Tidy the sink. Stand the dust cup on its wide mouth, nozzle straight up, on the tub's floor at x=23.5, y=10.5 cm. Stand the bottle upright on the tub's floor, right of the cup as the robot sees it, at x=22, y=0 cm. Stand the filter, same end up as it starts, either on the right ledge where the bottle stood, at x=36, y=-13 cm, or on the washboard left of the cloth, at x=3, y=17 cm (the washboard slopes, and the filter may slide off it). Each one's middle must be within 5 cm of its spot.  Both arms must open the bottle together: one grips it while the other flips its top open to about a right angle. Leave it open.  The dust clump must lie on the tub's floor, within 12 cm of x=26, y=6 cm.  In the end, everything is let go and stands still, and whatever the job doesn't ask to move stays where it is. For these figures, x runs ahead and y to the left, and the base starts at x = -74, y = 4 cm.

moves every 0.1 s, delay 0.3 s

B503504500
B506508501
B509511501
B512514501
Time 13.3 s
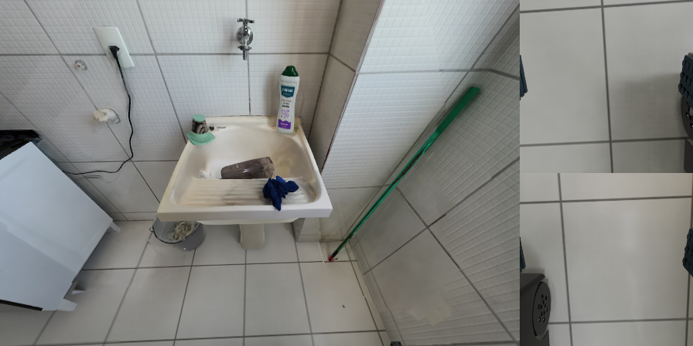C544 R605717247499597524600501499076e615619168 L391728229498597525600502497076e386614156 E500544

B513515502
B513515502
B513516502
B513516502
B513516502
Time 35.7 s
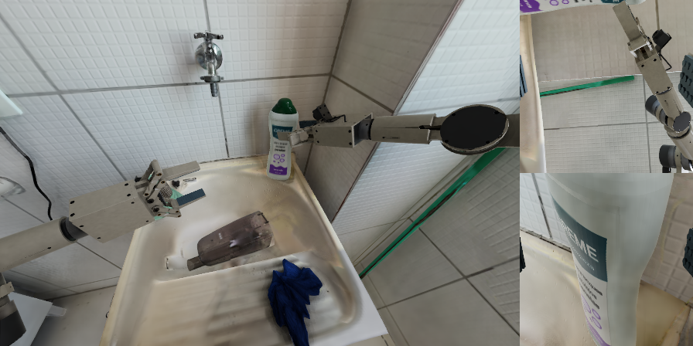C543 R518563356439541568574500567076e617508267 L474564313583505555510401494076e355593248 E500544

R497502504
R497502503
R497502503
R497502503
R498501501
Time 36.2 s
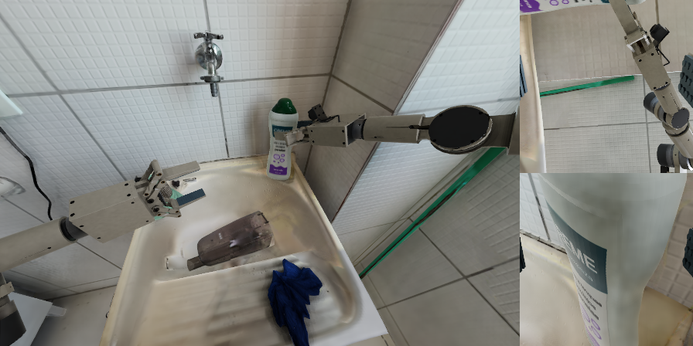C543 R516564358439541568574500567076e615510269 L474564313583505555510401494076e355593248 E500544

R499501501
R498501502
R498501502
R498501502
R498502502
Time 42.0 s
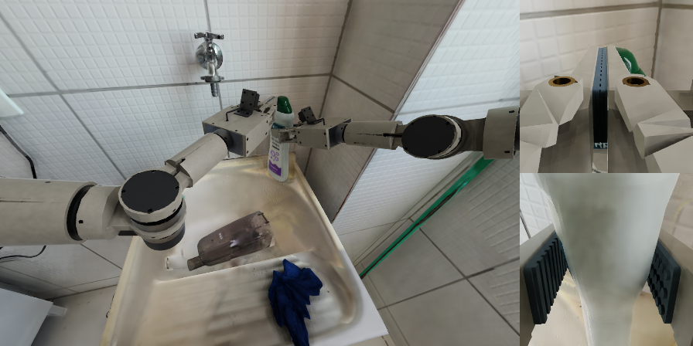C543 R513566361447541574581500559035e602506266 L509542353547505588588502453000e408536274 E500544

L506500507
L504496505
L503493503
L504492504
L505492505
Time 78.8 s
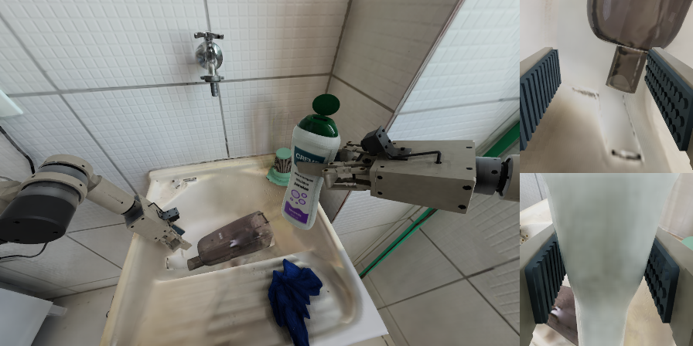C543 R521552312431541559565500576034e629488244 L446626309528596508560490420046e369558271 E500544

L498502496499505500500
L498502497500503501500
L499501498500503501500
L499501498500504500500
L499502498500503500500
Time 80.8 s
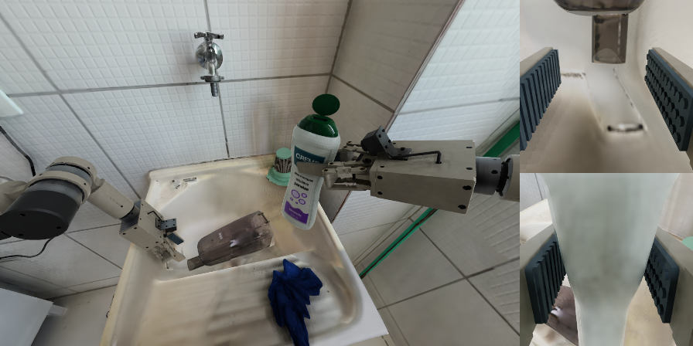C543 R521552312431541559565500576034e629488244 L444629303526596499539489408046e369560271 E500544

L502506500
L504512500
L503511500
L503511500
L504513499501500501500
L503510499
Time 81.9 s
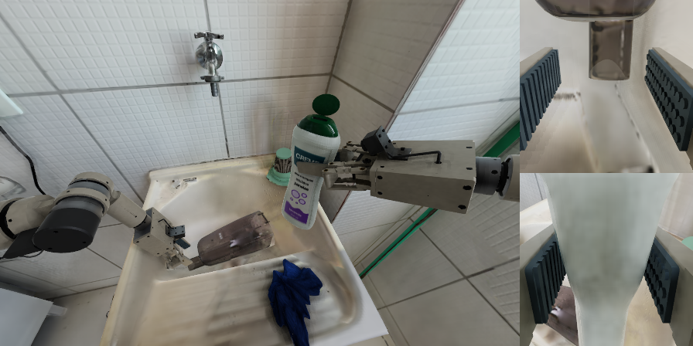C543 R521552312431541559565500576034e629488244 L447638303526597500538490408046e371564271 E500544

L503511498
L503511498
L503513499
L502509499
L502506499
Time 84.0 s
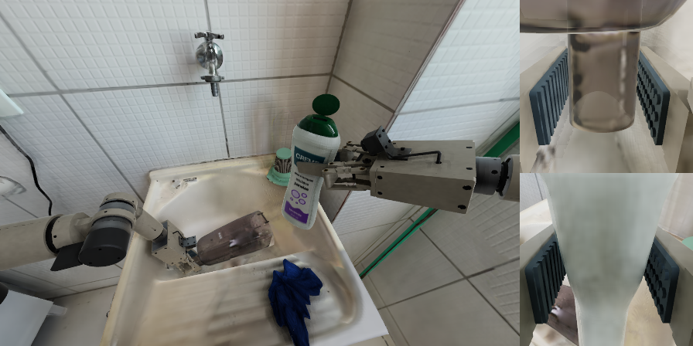C543 R521552312431541559565500576034e629488244 L450651302523597499538490408033e376570271 E500544

L496487505505503507490
L496487505505503507490
L497488505504502507490
L497489505505503507490
L496488505507504507490
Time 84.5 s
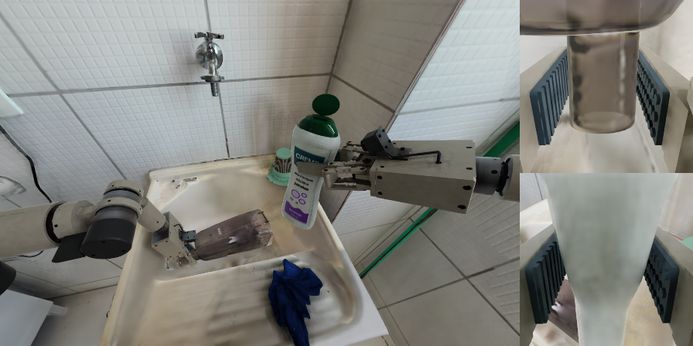C543 R521552312431541559565500576034e629488244 L448644304512599502535498406032e382563274 E500544

L496487505508504508490
L498491504505502505490
L498492504505503505490
L497489505507504507490
L497487505507504507490
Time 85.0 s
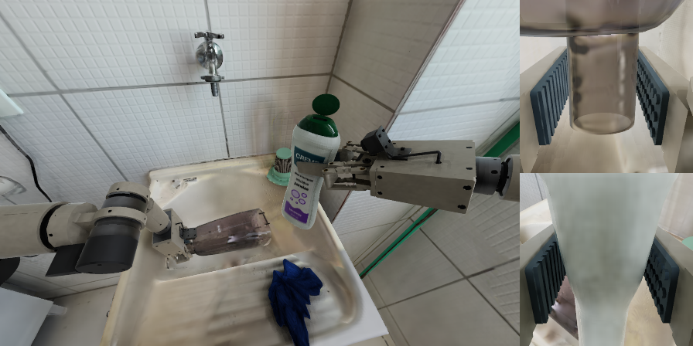C543 R521552312431541559565500576034e629488244 L445637307498599513529513405032e387557276 E500544

L498491504505503505490
L498491504505503505490
L497488505507504508490
L498487506508505508490
L499492503504503504490
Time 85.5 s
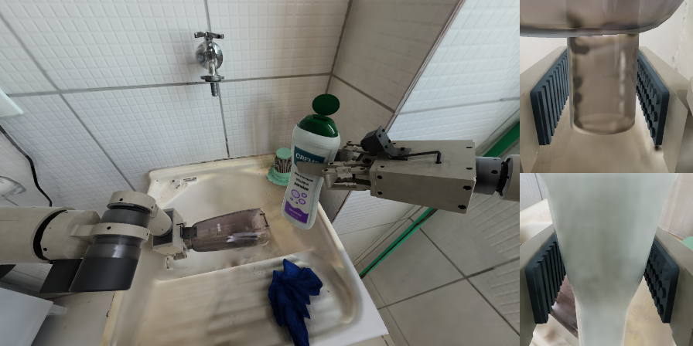C543 R521552312431541559565500576034e629488244 L444632309488596524521526406032e391553276 E500544

L499492503504503505490
L498489505507506507490
L498488506508506507490
L499493503504503504490
L500492503504503505490
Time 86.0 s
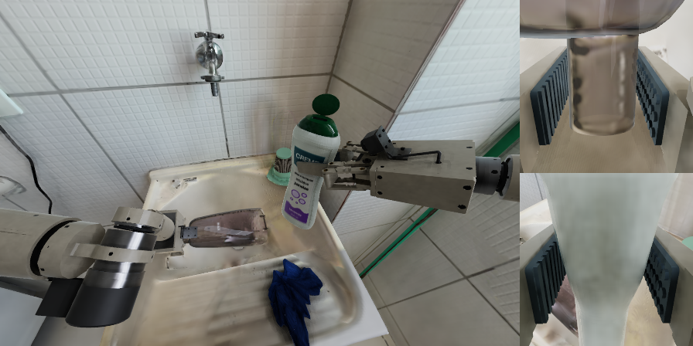C543 R521552312431541559565500576034e629488244 L442626312479591537509539408032e396549277 E500544

L499488505507505508490
L500486505507506508490
L501486504507506508490
L501486504508506508490
L501487504507506508490
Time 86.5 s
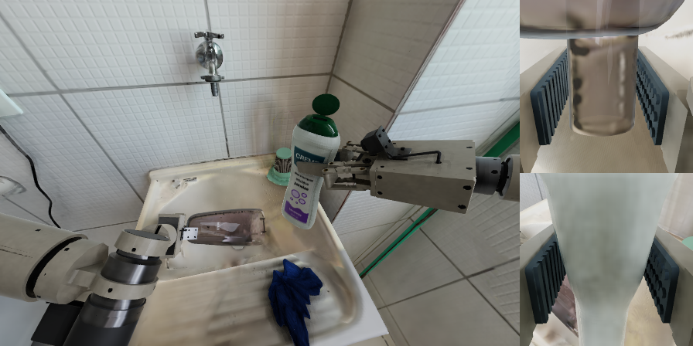C543 R521552312431541559565500576034e629488244 L442621314472584548498549413032e401546276 E500544

L502487503507506508490
L503486502507506508490
L503486502507506508490
L504487503506506508490
L505487503506506508490
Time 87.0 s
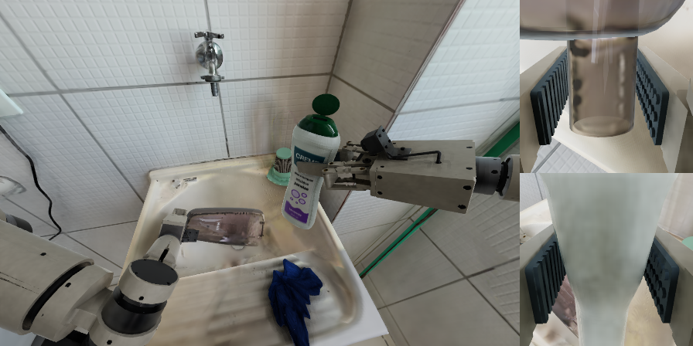C543 R521552312431541559565500576034e629488244 L442613316466570563478559423032e408542275 E500544

L505487503506507509490
L503493502503504505490
L504493502503504505490
L506489503505506507490
L507487503506507508490
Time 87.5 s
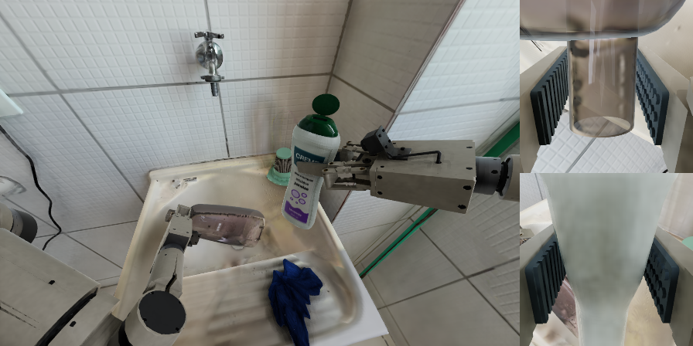C543 R521552312431541559565500576034e629488244 L444606318465557574460563433032e415539273 E500544

L505493502503504505490
L505494502503504505490
L508490503504507507490e505504499
L509489503504508508490e504505499
L506494502503504505490
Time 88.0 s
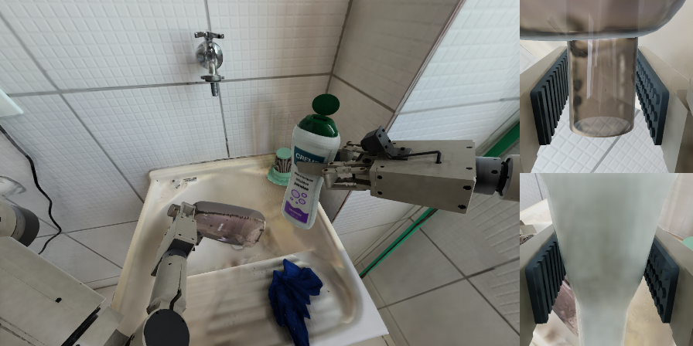C543 R521552312431541559565500576034e629488244 L447602319466547582447563443032e419538272 E500544

L506494502503504505490
L509492503503507507490
L510491504503507508490
L507493503503505506490e501506500
L508494503503505505490e499508501
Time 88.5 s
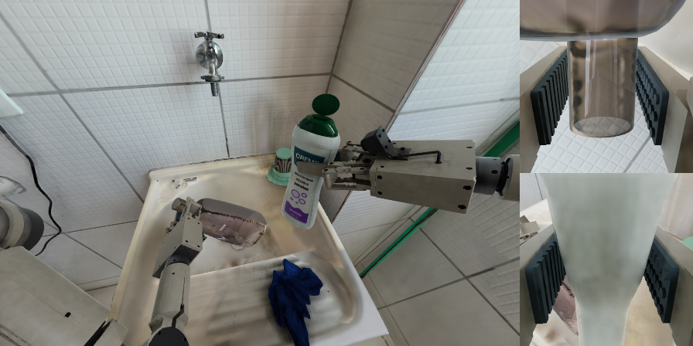C543 R521552312431541559565500576034e629488244 L451597321471537588434559454032e422539271 E500544

L511495503502506506490
L512493504502507507490
L509494503502506506490
L509495503502505506490e500505501
L512495504502506507490e499506501
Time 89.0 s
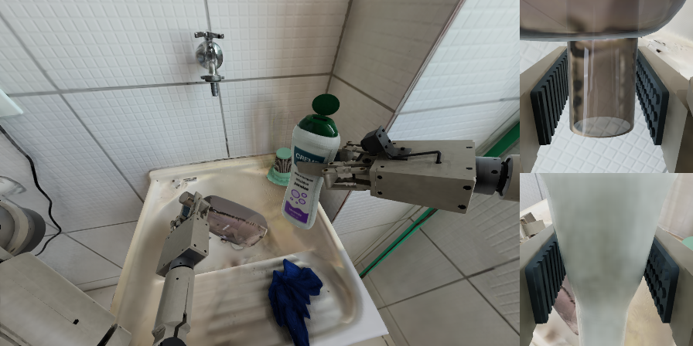C543 R521552312431541559565500576034e629488244 L457593323478529593422552465032e424539270 E500544

L512496504502506506490
L512495504502506506490
L513495503501507506490
L513496503501507506490e497503502
L512496504501506506490e497506502
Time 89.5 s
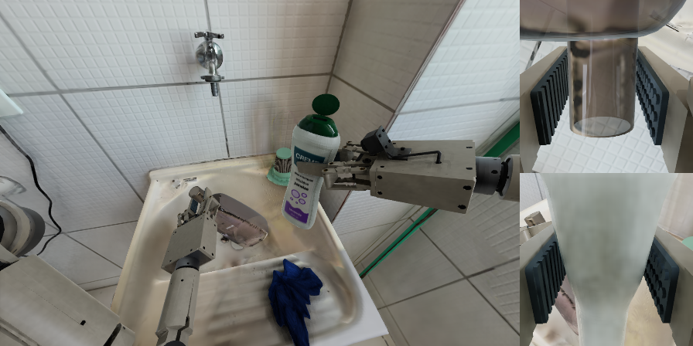C543 R521552312431541559565500576034e629488244 L463591325485523596413543477032e425539270 E500544

L512498504501505506490
L513498504501506506490
L513498503501506506490
L513497504501506506490e497503502
L513497504500506506490e495504503
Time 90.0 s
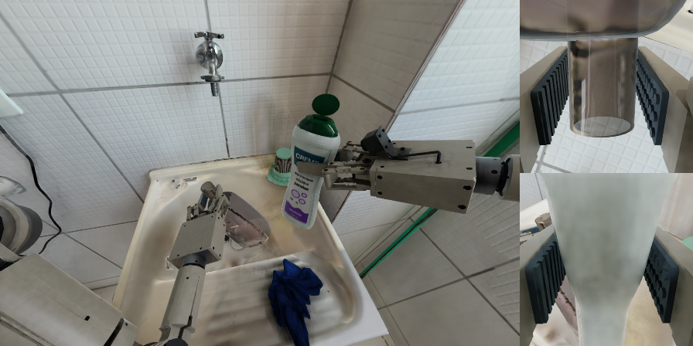C543 R521552312431541559565500576034e629488244 L470589327495520598406533489032e425539270 E500544

L512499503500505505490
L513499503500506505490
L513499504500506506490
L512498504500505506490
L507499502500503503490e495507503
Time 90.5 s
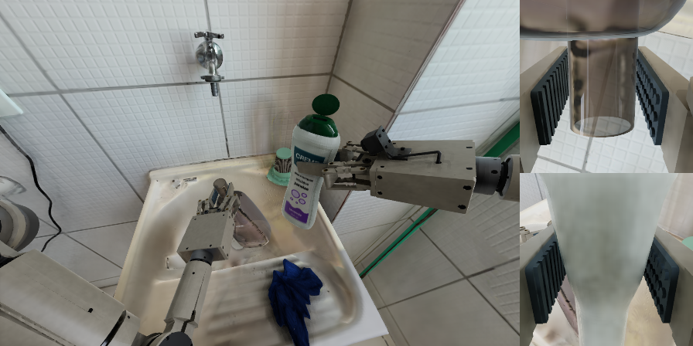C543 R521552312431541559565500576034e629488244 L477588328503519598403523499032e424539270 E500544

L506499502500503502490e494509504
L508502502499504504490
L509499502500504504490
L508499502500503503490
L507499502500503503490
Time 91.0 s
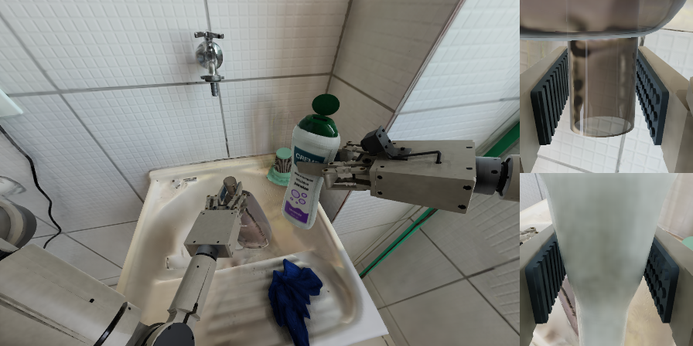C543 R521552312431541559565500576034e629488244 L483588330511520597401514508032e423539271 E500544

L507499502500503503490e497504502
L505498501500502502490e496506502
L504500501500501502490
L505500501500502502490
L505499501500502502490
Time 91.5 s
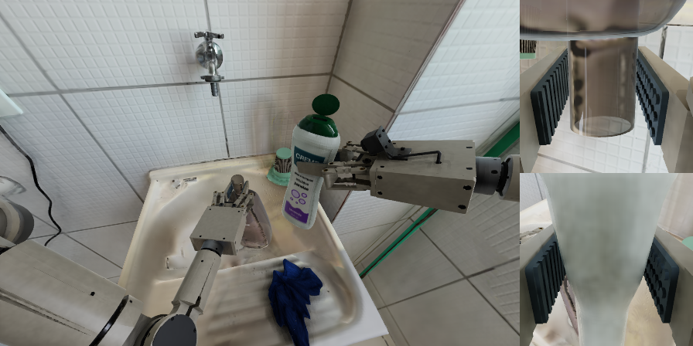C543 R521552312431541559565500576034e629488244 L487588331516521596401509514032e422538271 E500544

L504499501500502502490
L504499501e496504502
L503499501500501502490e496506502
L503500501
L503499501500501501490
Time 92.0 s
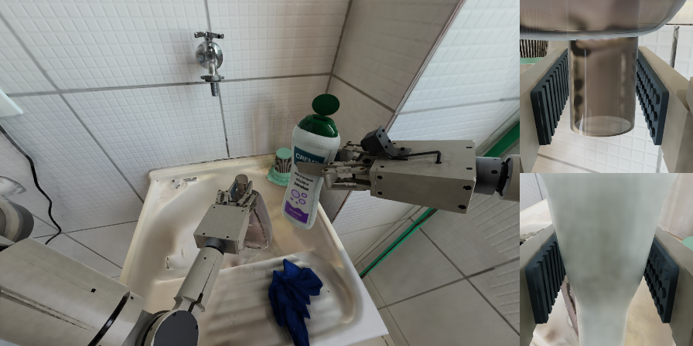C543 R521552312431541559565500576034e629488244 L490588331518522596402506517032e422538271 E500544

L502500500500502501490
L502500500
L502499501500501501490
L502499501
L502499501500501502490e497505501
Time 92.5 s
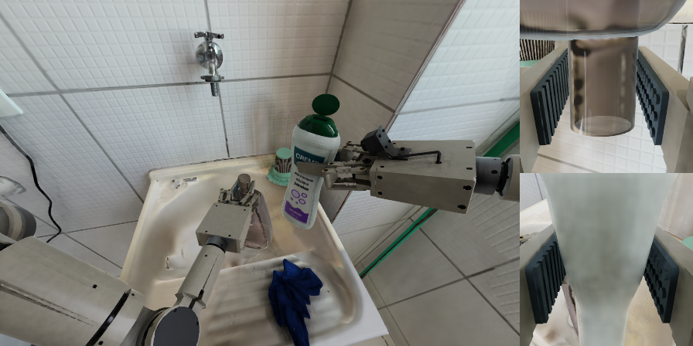C543 R521552312431541559565500576034e629488244 L491588332520523595402504520032e421539271 E500544

L503499500e497506502
L502500500
L502500500500501501490
L503499501
L502499501500501501490
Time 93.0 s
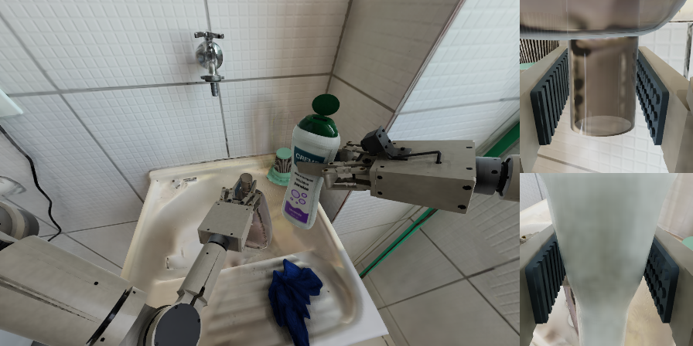C543 R521552312431541559565500576034e629488244 L493588332521523595402502521032e420540272 E500544

hold
hold
hold
hold
hold
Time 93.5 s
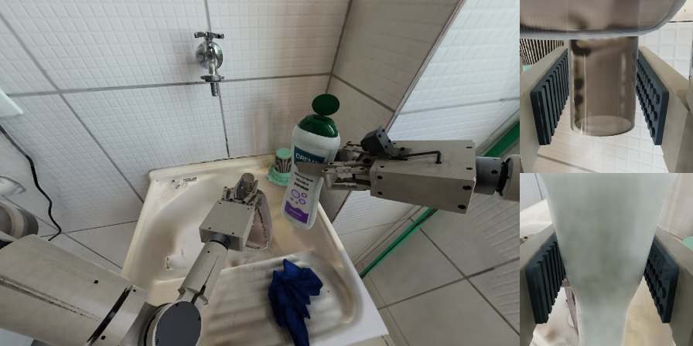C543 R521552312431541559565500576034e629488244 L493588332522524595403501522032e420540272 E500544

L501505500
L501510500
L500510500
L500508500
L500504500499500500523
L500500500499500500523
L500499500500500500520
L500500500500500500505
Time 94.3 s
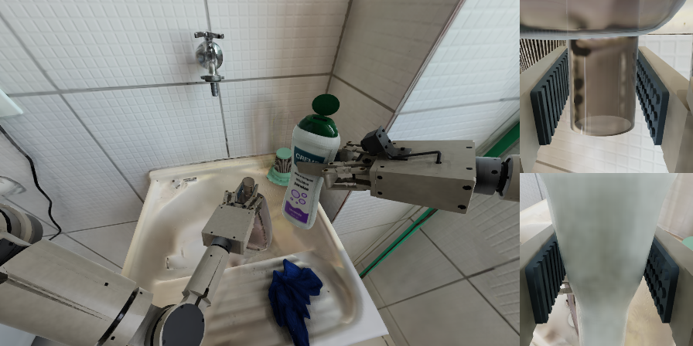C543 R521552312431541559565500576034e629488244 L494592332522524595403500523033e421543272 E500544

hold
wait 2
L499495496
L498491492
L498490491e496500501
L498490491e495501501
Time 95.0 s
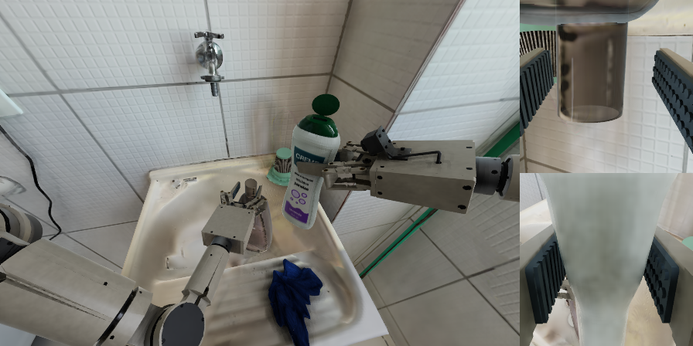C543 R521552312431541559565500576034e629488244 L494592332522525594403500523053e421542272 E500544

L498494494
L496494495
L493492493
L492492492
L492492492
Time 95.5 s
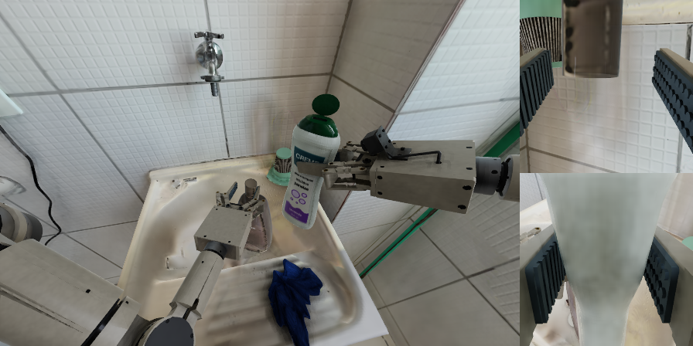C543 R521552312431541559565500576034e629488244 L492587328522525594403500523053e419541272 E500544

L492492493
L494495495e493505502
L494498497e493509503
L493501498
L493500498
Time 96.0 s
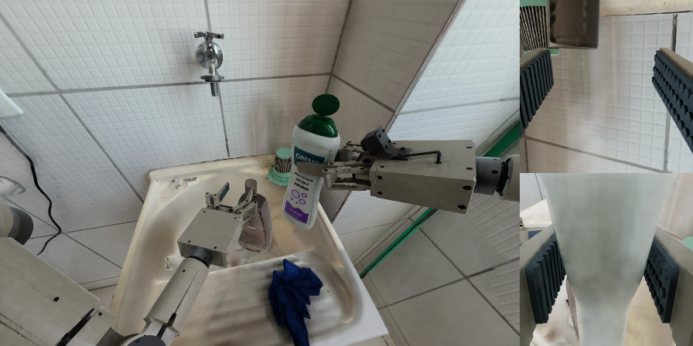C543 R521552312431541559565500576034e629488244 L488584324522525594403500523053e417539273 E500544

L493500498
L494500499
L494500499
L495500499e493509502
L496500499e493511502
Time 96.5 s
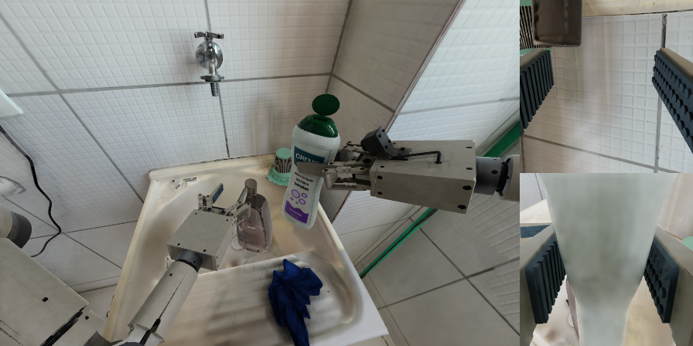C543 R521552312431541559565500576034e629488244 L484583323522525594403500523053e413541274 E500544

L496501499
L496500499
L497500499
L497500500
L497499500e495510501
